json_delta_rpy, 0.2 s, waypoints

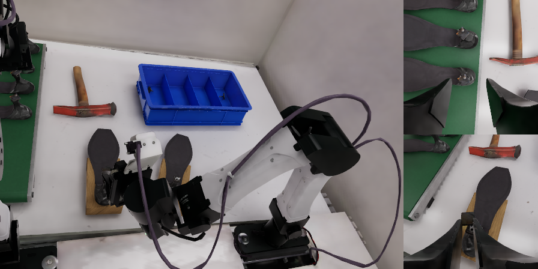R 139 102 130, 92 35 -19, 34 -94 -11, 15. L 389 302 185, 74 -6 -67, 6 -99 15, 46. Camera -267 192 715, 61 -39 -69, -25 -92 30

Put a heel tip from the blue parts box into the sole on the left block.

{"right": {"position": {"x": 0.0, "y": -2.2, "z": -3.1}, "rotation": {"roll": -0.2, "pitch": 0.2, "yaw": 0.1}, "grip": 0.00}, "left": {"position": {"x": 0.1, "y": 0.0, "z": 0.1}}}
